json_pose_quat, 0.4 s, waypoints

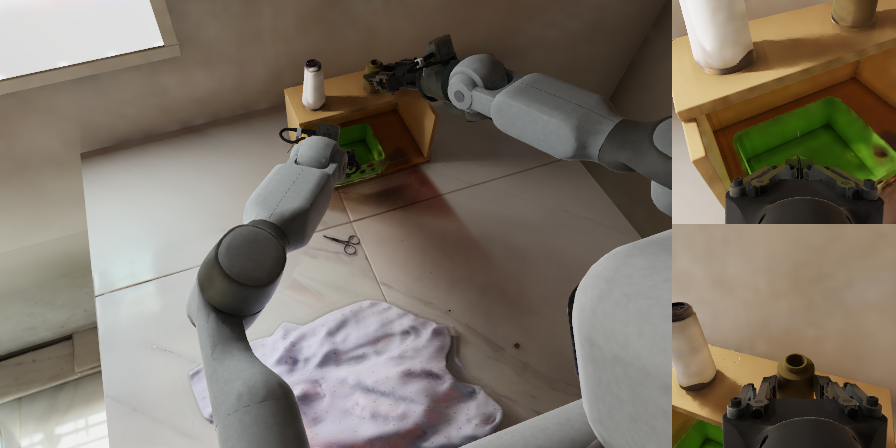R 865 -202 204, 82 30 -50, 35 -94 1, 40. L 793 -99 59, 65 -36 -67, -49 -87 0, 3. Camera 39 174 961, 52 -18 -83, -33 -94 0
{"right": {"position": [0.865, -0.202, 0.204], "rotation": [0.086, -0.851, -0.154, -0.495], "gripper": 0.040}, "left": {"position": [0.793, -0.099, 0.059], "rotation": [0.102, 0.884, -0.231, 0.394], "gripper": 0.003}}

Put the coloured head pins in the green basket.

{"right": {"position": [0.865, -0.200, 0.202], "rotation": [0.086, -0.851, -0.156, -0.494], "gripper": 0.036}, "left": {"position": [0.792, -0.099, 0.057], "rotation": [0.102, 0.884, -0.232, 0.393], "gripper": 0.000}}
